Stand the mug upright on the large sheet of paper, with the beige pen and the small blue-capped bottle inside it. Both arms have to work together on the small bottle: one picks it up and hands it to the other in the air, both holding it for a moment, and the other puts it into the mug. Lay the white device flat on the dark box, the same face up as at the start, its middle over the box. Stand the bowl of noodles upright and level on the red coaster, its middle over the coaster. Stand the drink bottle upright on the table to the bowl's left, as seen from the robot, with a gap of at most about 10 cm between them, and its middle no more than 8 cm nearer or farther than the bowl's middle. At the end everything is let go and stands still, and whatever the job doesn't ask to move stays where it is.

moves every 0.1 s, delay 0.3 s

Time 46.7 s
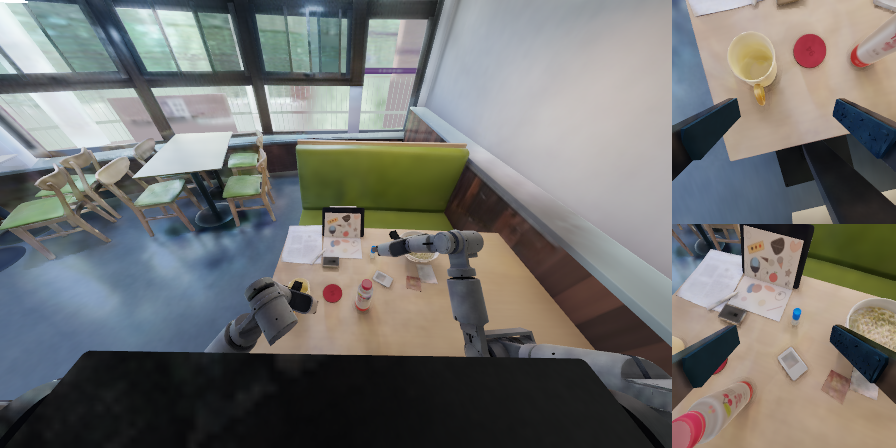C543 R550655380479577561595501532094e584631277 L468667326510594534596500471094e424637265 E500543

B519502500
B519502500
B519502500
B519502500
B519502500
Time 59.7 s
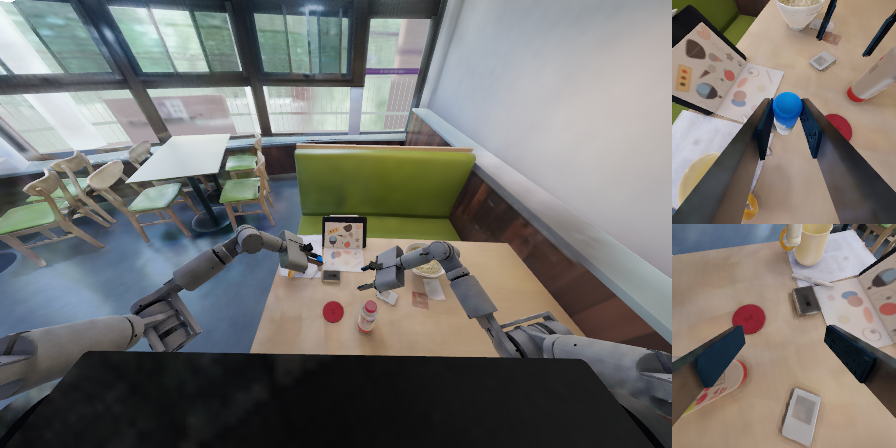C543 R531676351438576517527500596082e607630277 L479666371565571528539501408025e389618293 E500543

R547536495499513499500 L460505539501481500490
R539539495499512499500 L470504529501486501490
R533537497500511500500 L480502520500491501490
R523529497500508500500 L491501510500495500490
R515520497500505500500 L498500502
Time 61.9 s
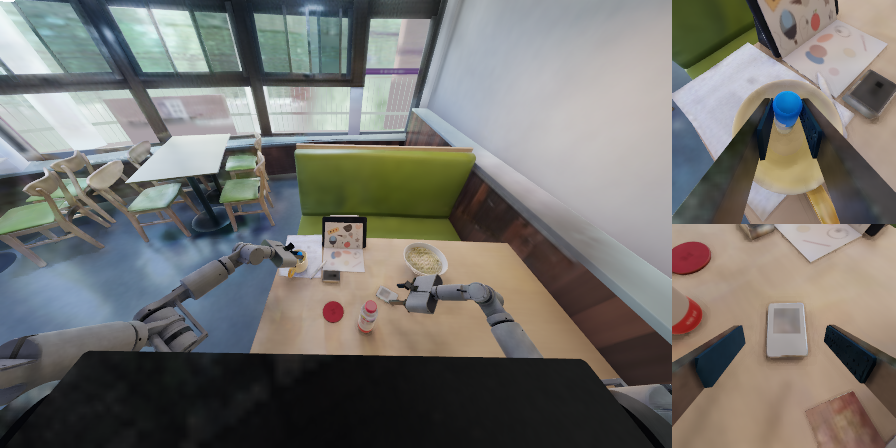C543 R564699349446577535556500583082e622638254 L455694393549571550571501429025e392622290 E500543

hold
hold
hold
hold
L497489498
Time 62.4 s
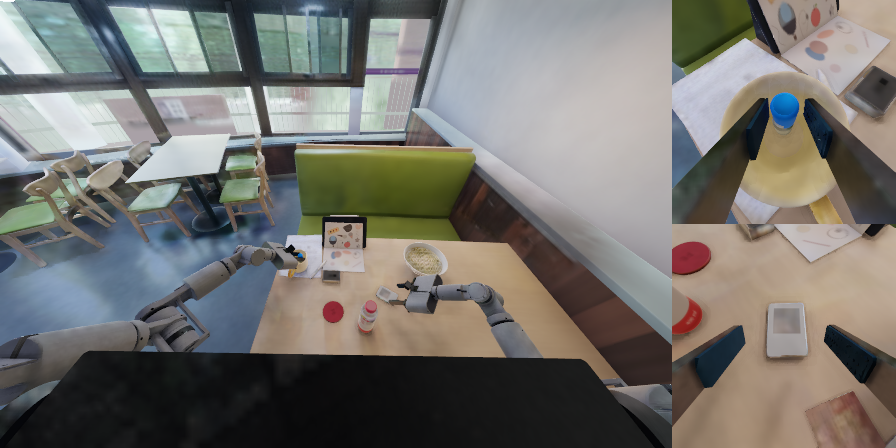C543 R564699349446577535556500583082e622638254 L455695393550571550570500429034e392622290 E500543

L496479496
L494469494501499501500
L494460492501498500500
L499453491502494500500
L505447492503489499500
L520460480504487499500
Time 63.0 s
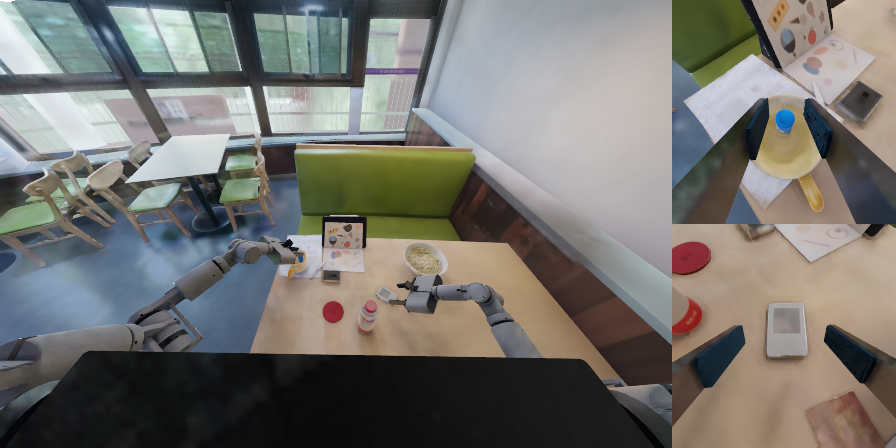C543 R564699349446577535556500583082e622638254 L454680392550569552572500430034e390625286 E500543

L533476469504487499500
L534508468503486498500
L530532472504485498500
L521550479504486499500
L512556488503487498500e527508464
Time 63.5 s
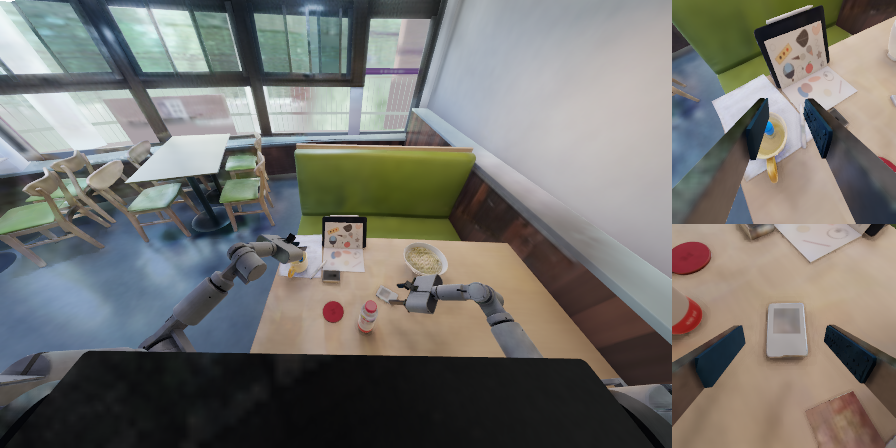C543 R564699349446577535556500583082e622638254 L464665382537564567587502451034e401634272 E500543

L506555493503489498500e518503479
L503550496503491500500
L503536497502494500500
L504523498501496500500
L501511500e498499505
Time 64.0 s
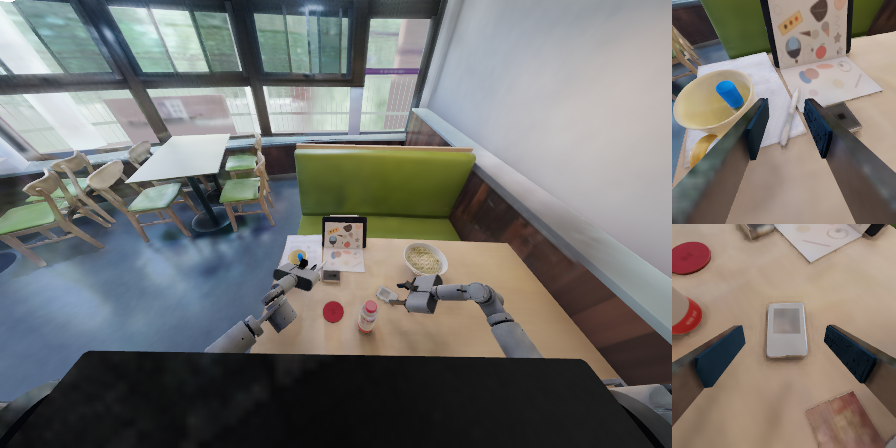C543 R564699349446577535556500583082e622638254 L470693376521559578596501473034e417640255 E500543

L501502500e491501506
hold
hold
hold
R497507503 L501509504
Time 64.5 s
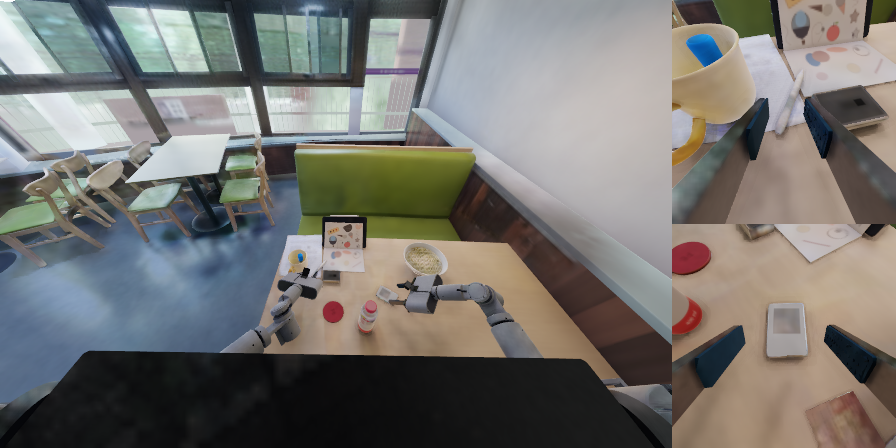C543 R564699349446577535556500583082e621638254 L471700375519558579597501476034e422639254 E500543

R494515506 L502517509500499500500
R491517507 L502516511
R491517508 L503514510e490494525
R492515507 L502512509e486495527
R493512505 L499511509
R494510504 L500505505
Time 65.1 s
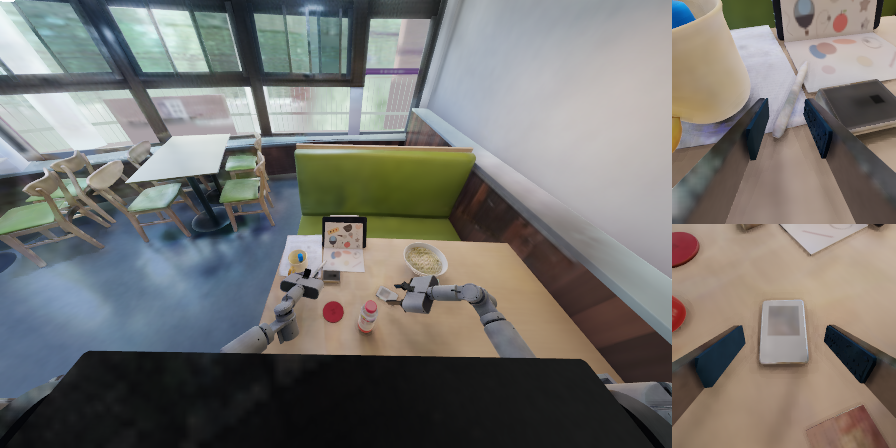C543 R562706352447577536556500583082e618638256 L473707378518559579598499478034e423637259 E500543

R494510504
R496506502500500500466 L500500500501500500466e494500505
R499501500499500500466 L500500500500500500466e494499505
R500500500499500500476 L499500500500500500477
R500500500500500500489 L500500500500499499490
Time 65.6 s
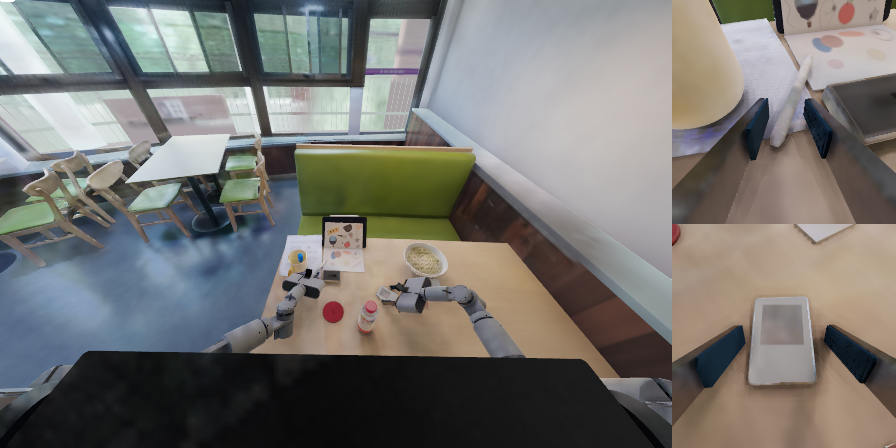C543 R559711354447577536556500583066e614638259 L473710380518558579597501477017e420635266 E500543

R500500500500500500490 L501499500500500500495
R500499500500500500490 L501500500500500500495
L500500500500500500495
R500490500 L500493500
R500480500 L500486500
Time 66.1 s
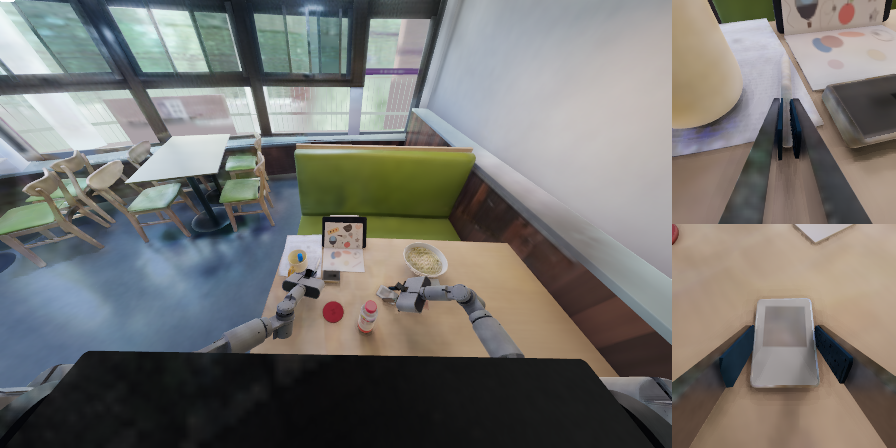C543 R559711354447577536556500583059e614638259 L472710380518558579597500478006e419636266 E500543

R500479500 L500481499
R501481500 L500479499e486504499
R500489500 L500482499e484502505
R500497500 L499487499
L500493500
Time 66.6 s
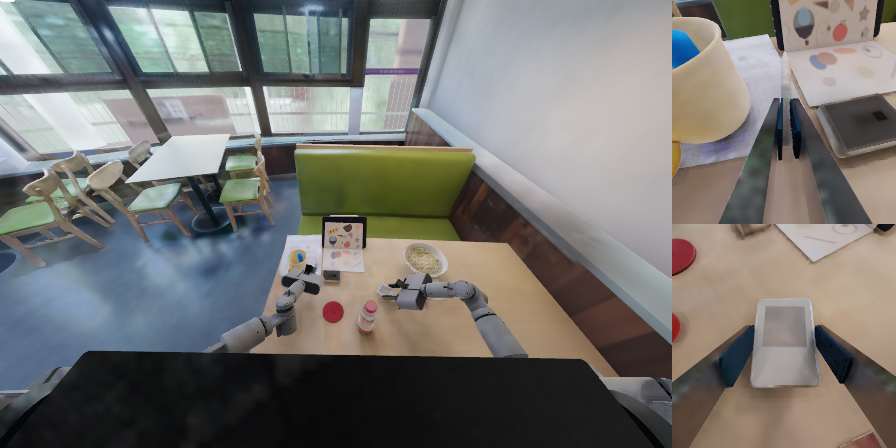C543 R558703354446576535556501583059e615638259 L473701381518558580597501477006e418637265 E500543

hold
hold
hold
R494497507500501500490 L500495499497497497495
R488495515 L499489499494494494495
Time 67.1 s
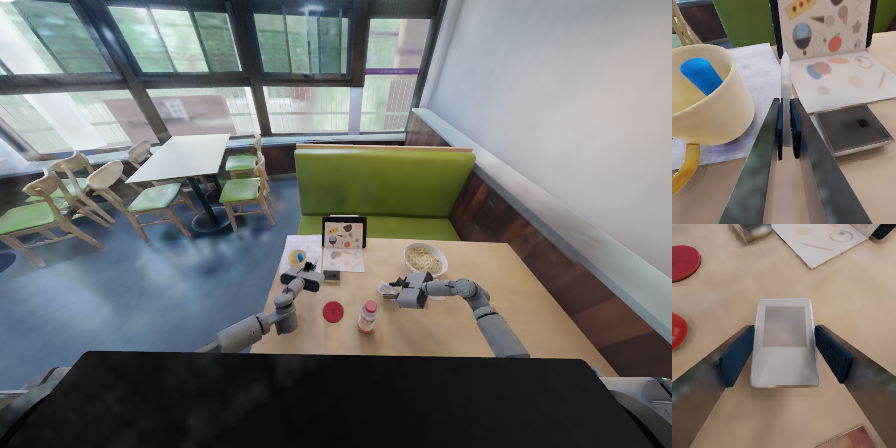C543 R558702354446576536556500583059e614637260 L473698381518558580597501477006e415637266 E500543

R478491526500503500490 L499480499489490489495
R471489533500505500490 L500474500486487486495e499492518
R463488537501505501490 L501470500484485484495e500488524
R459489537501504500490 L499468500483485485495
R453491531501504500490 L500467499483484484495
R449493526501505500490 L500467499483484483495e504482527
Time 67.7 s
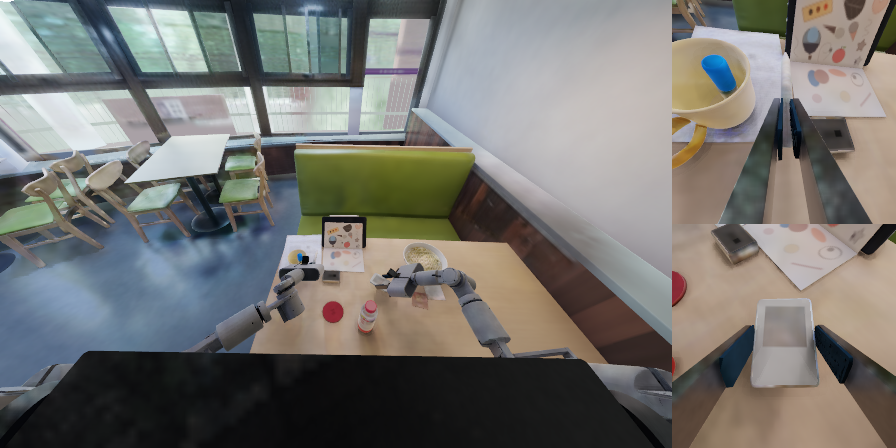C543 R545698369450577539562501578059e602634271 L471686380516572567597476503006e416633272 E500543

R446497516500505500490 L501467500483484483495e498479531
R444497509500505500490 L499467501484485485495
R443500499500505501490 L499468500484485485495
R443501493501504501490 L499468500483484484495e498476527
R449503489501504500490 L495472500483484485495e490475529
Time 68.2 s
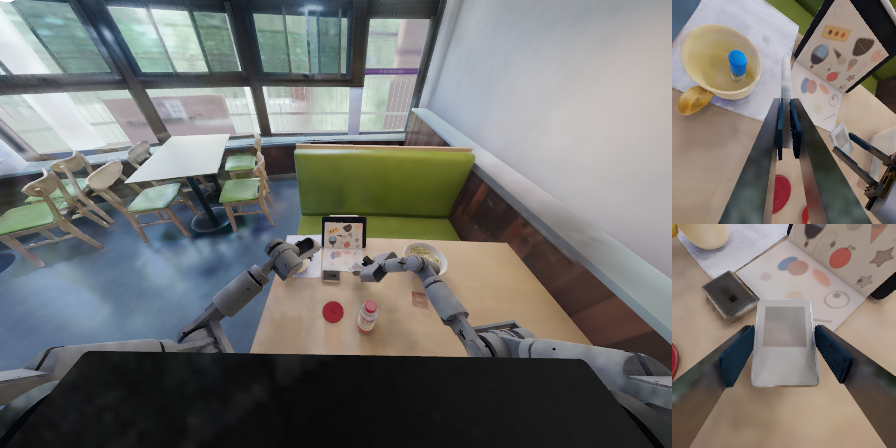C543 R521697379454577543569501573059e583629279 L470672379522584550582456538006e418625284 E500543

R455503487500504500490 L489476501483484487495
R467502489e485493499 L480486500482482489495
R477500492501501500490e494495502 L473494500481482491495e482478522
R490500497 L473500500482483493495e477478521
R498500499 L473502501483484495495
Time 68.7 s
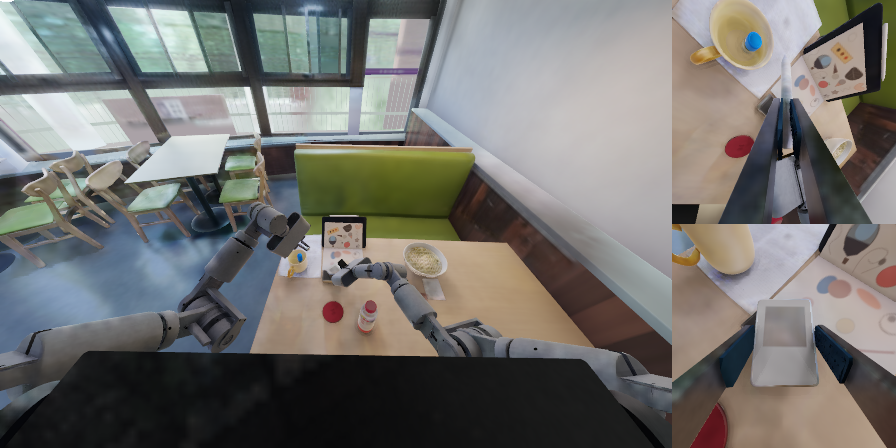C543 R495698372456577546574502568059e567624277 L465659379532590531550456575006e417613296 E500543

L483504500487489497495
L491505500492493498495
Re506498506 L496503500496496499495e492495504
Re506498506 Le493498503
hold
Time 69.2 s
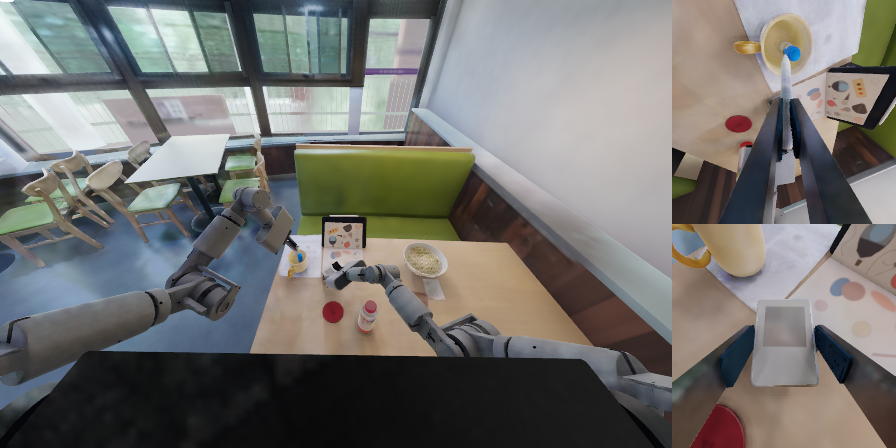C543 R493699372456576548574501567059e567624278 L455662379535593514526477594006e411605304 E500543

hold
hold
hold
hold
hold
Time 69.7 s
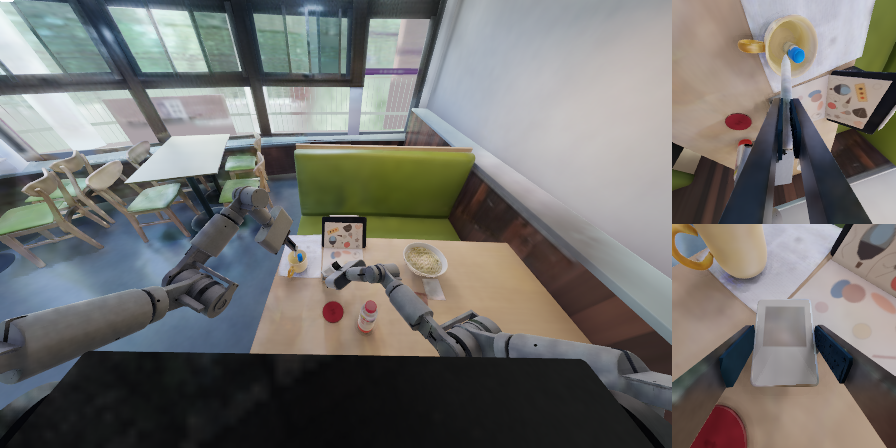C543 R493698372456576548574500567059e567623279 L455662379536593513525477594006e409604304 E500543

hold
R500506503 L500509500
R500512506499500499490 L500518501
R499512506 L499526502
R499510506 L498531502
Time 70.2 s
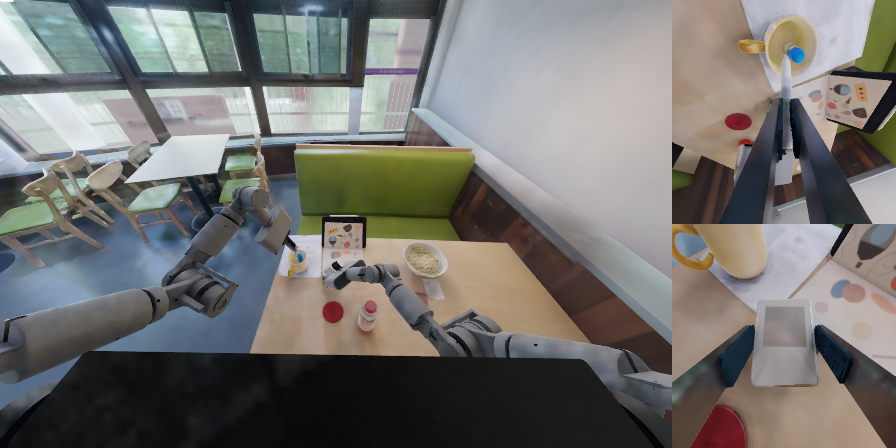C543 R493700372457576548574500567059e567622280 L455662379536592514525476594006e409604304 E500543

R500509503 L497529502e492502500
R499507502 L497524503e492499502
R499504500500501500522 L496521504
R500501500500501500522 L496520505
R500501499500500500514e506498505 L496518505
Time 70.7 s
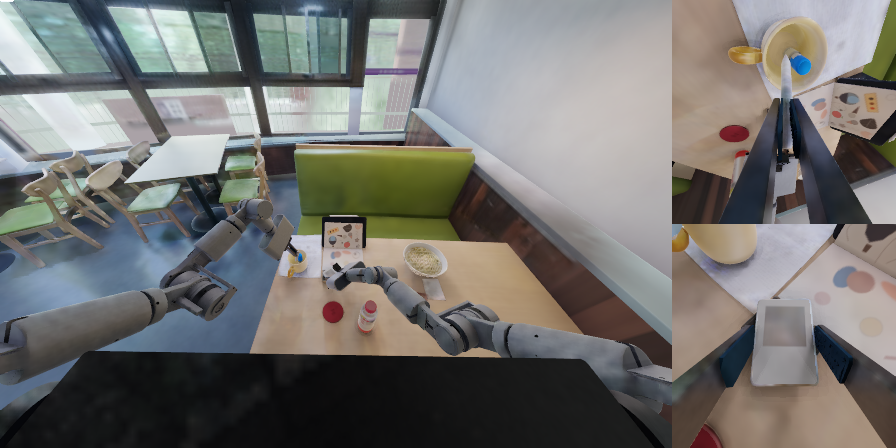C543 R494706375457577548575500567059e566618284 L453676381535593514525477594006e408605304 E500543

Re506497506 L497515504
L499508502500500500527
L500502501500500500527
L500500500500500500519
L500499500500500500505e494500501
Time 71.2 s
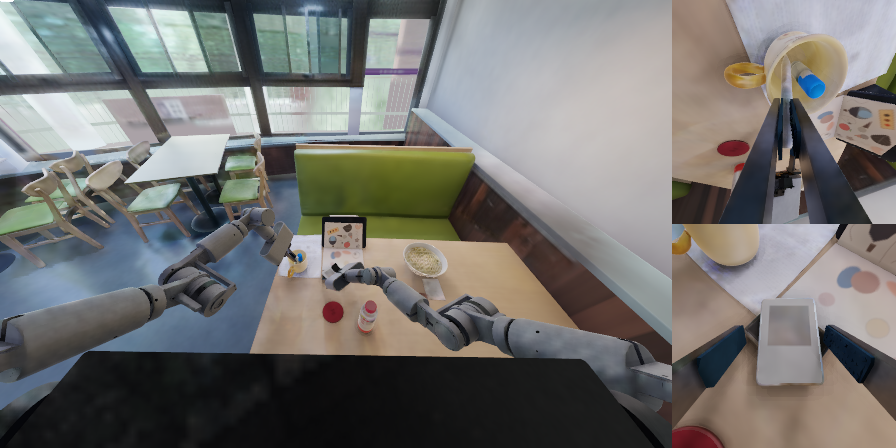C543 R493706375458577548575500566080e566617286 L451686382535593513525477594013e407603306 E500543

Le494500501
hold
hold
hold
hold
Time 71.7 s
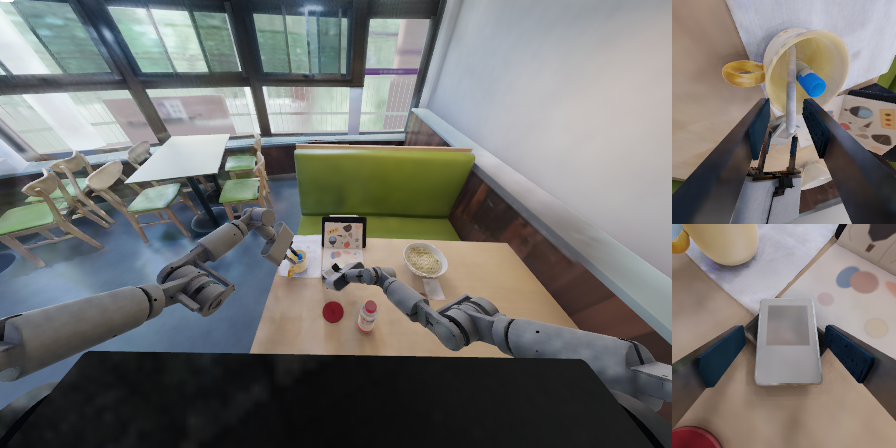C543 R493706375457577548575500566080e566617286 L451686382535593513525477594032e407602306 E500543

R503490498 L497489499
R505480496 L495477498
R521480494500499496460 L495466496502502500540
R536481493500500493460 L497458494503505500540
R549486494500501490470 L514467491508514499540
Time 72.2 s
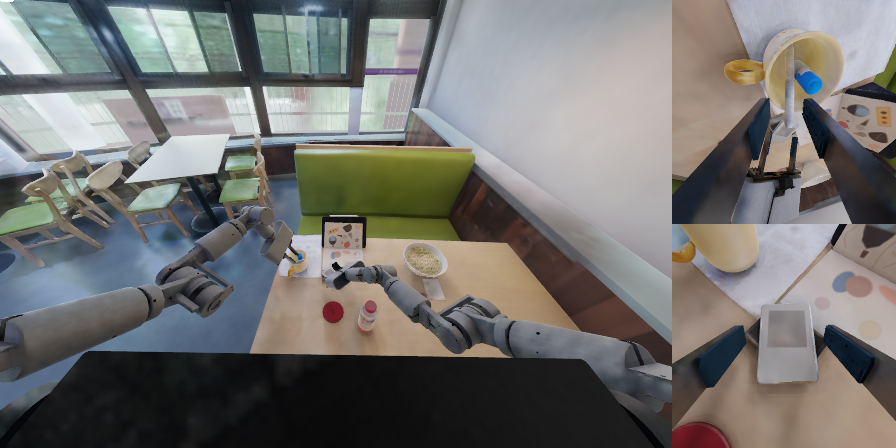C543 R495700374458577548575500566075e572621283 L451677382536592514525476594037e405604305 E500543

R556490494500501488484 L531475490513522498538
R558491495501501487495 L538481487515525498525
R558491495501501487500 L540482489515525498511
R558490495500501488500e532503501 L541483487515525498500e498504497
R558490496500501488500 L540483486515525498500e497503498
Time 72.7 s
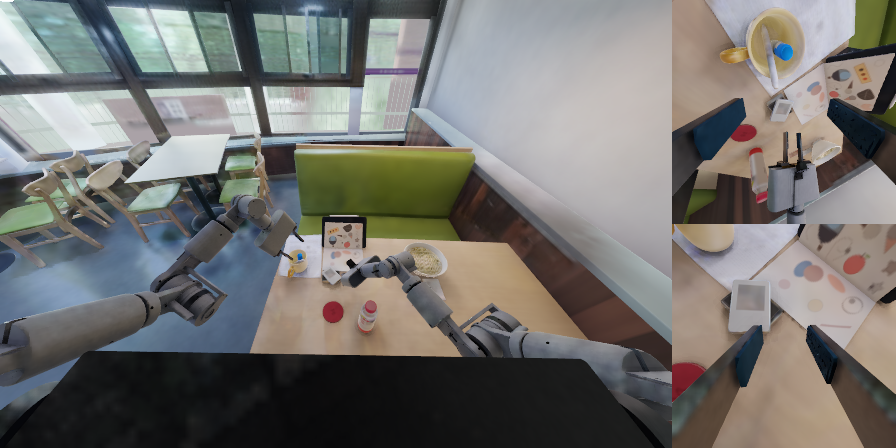C543 R518693371472583549575487565043e585628280 L460663379541589520550460577094e402608303 E500543

R558490496500501487500 L538487484516524499500
R558490496500501487500 L538488482516524498500
R558489496501501488500 L537493476517524499500
R558489496501501488500 L536497472518523499500
R558490496500502487500 L534501469519522499500
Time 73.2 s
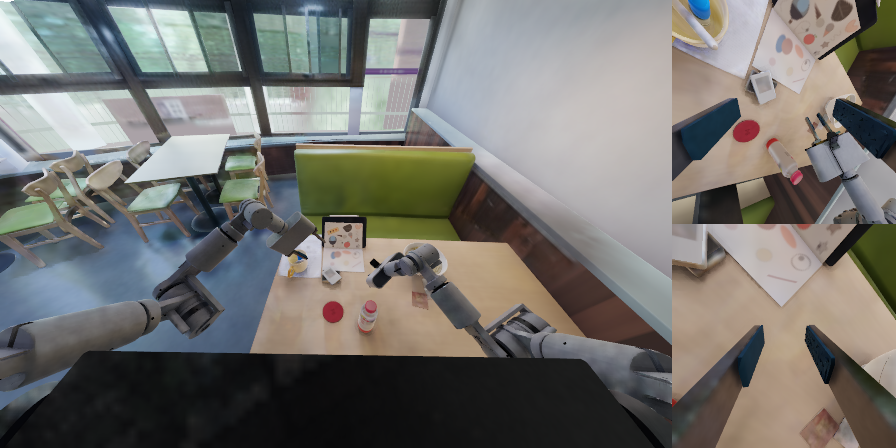C543 R549688369493587549571470564042e600629280 L481655372554581523575442531094e402612299 E500543

R557489496500502487500 L534501469519521499500
R553489496501501489500 L534501468520521500500
R549491496501501490500 L533501468521521500500
R536494498500501492500 L529505466521520500500
R524495499500500495500 L526507464522519500500
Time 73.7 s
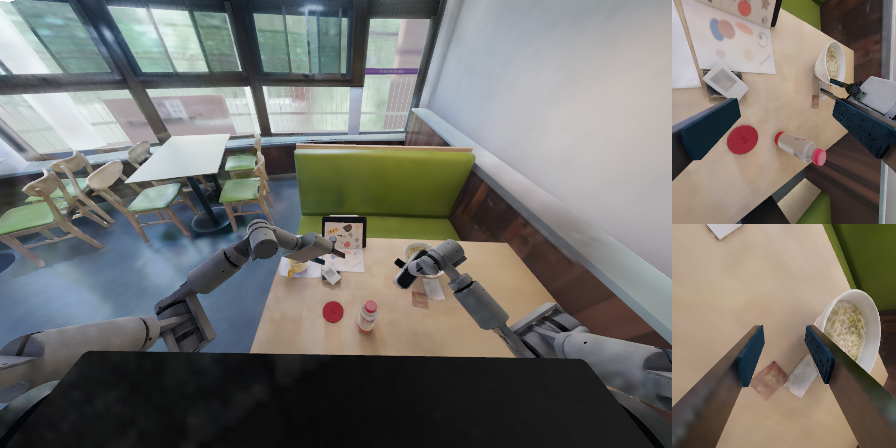C543 R578682367513585551564454561042e614627279 L501653356564572526577440476094e402621292 E500543

R512497499 L523510461523518501500e503526466
R504500499 L520512460523517501500e505528460
L519513457522517501500
L517513457523517501500
L515513460522516501500e498519461
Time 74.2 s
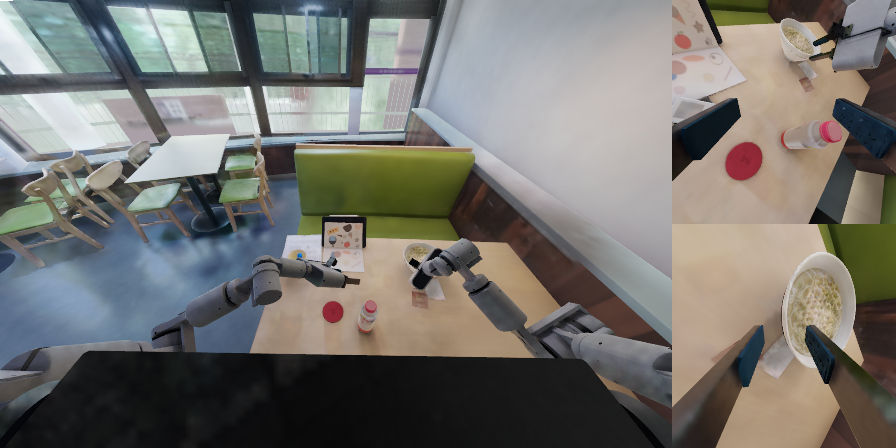C543 R590680367520584551560448561042e621626279 L515657336574560531558467426094e400632277 E500543

L514513462520515501500e502518459
L511509470514510500500
L507507479509507501500
L504503489505504501500
L502501496e504503491
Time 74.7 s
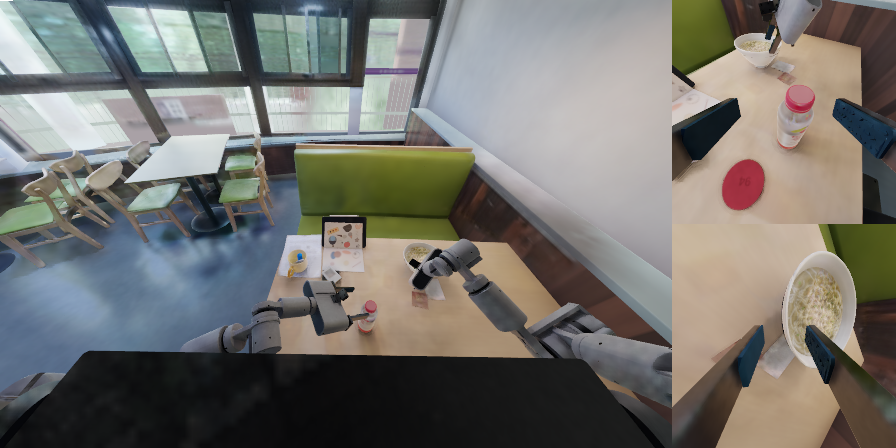C543 R590680367520584551560448561042e621626279 L522663319580551532538497408094e400640262 E500543

L501500498e504502492
L501500497
L501500498
L501500498
hold
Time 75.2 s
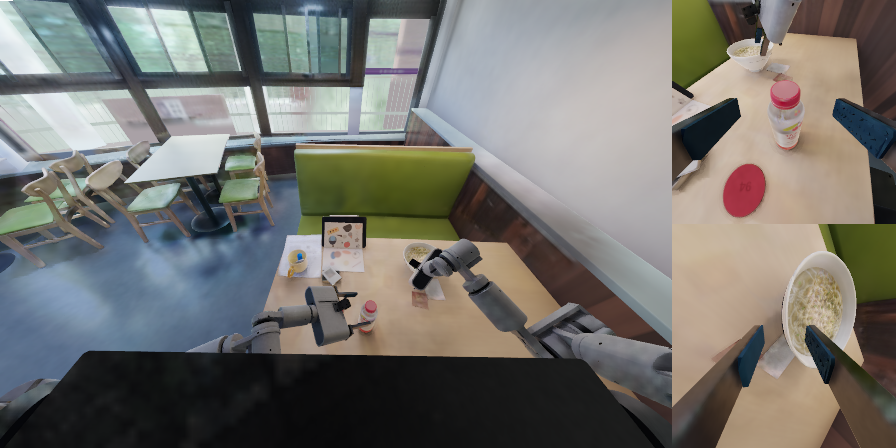C543 R590680367520584551560448561042e621626279 L523664317581550532535503406094e400641259 E500543

R501506506 L505509501
R501514512 L509518503499500499500
R502517514 L512523504
R502517514 L513524505e521503486
R503515511 L512519504e522503484
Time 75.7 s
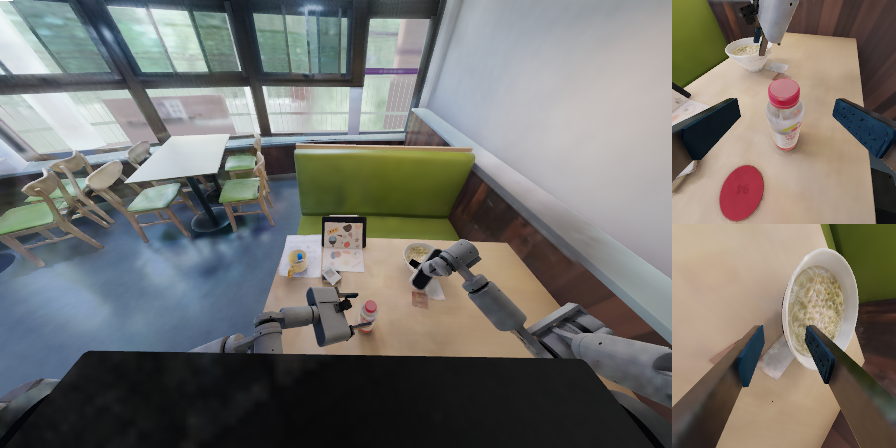C543 R591683368520584550560449561042e620626279 L525668317581550531535502406094e402641258 E500543

R502512509 L511515502
R502511507 L509513503
R502510507 L509512503
R502506504 L509512503e515499494
L509511503e515499493
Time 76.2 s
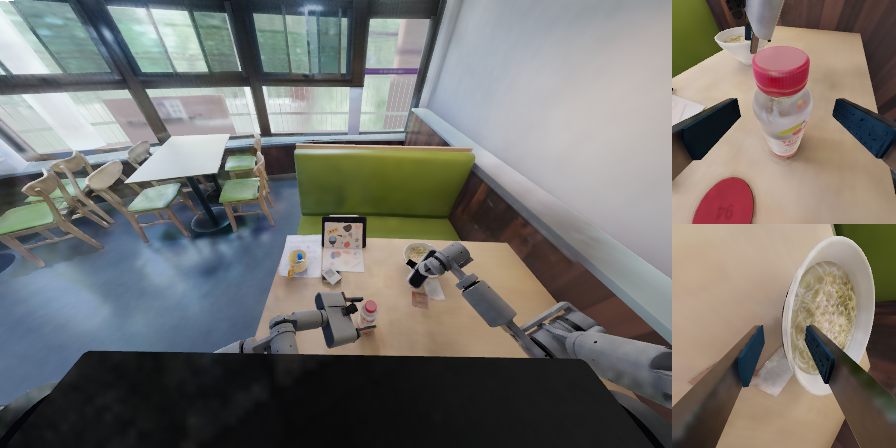C543 R592691374520584550560449561042e618626280 L530679319581550530535501406094e409642255 E500543

R500500500499500499460 L505505502499500499460
R500500500499500499460 L501501500500501499460
R499499500500500500470 L500500500500500500467
R500499500500500500483 L500500500500500500480e503500496
L500500499500500500489
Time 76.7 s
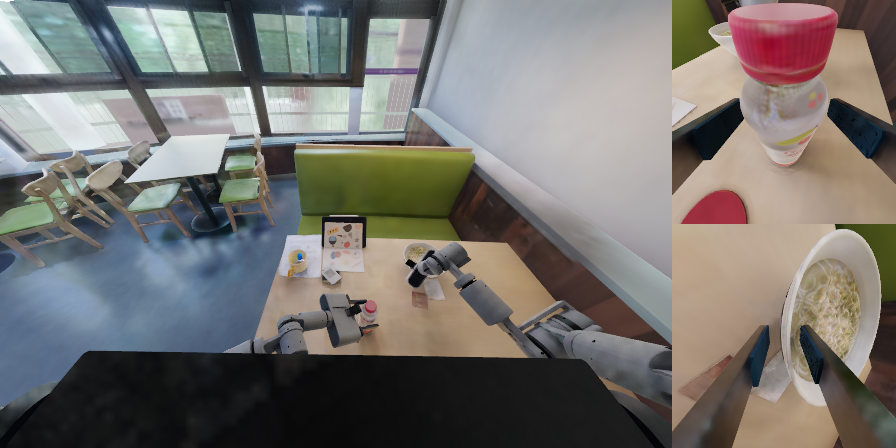C543 R592693375521584550560448561018e617626280 L533683321582549530535500406070e413642254 E500543

L500500499499500500489
L500500500500500500490
hold
R500490500 L500490499
R500480500 L500480499
